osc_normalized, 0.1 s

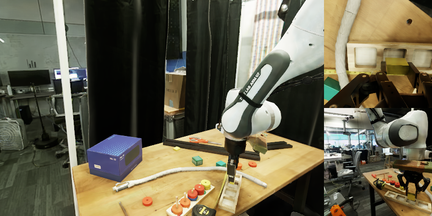R 399 -150 48, 1 -1 -100, -30 95 -1, 32. Camera 134 470 486, 70 -67 -24, -70 -72 -3

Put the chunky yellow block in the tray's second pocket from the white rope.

[-0.005, 0.002, -0.010, 0.005, 0.004, 0.000, 1.00]
